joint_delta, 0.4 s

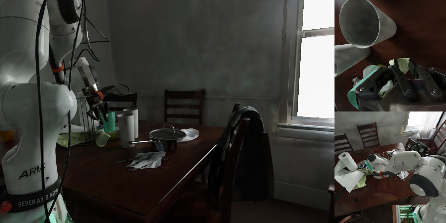R joints 44 20 4 -115 -26 146 -26, 463 458 155, 31 -1 -95, -95 -9 -31, 30. Camera -128 -609 430, 70 69 -20, 70 -72 -5

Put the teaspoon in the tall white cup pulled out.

R559468473410326440508501
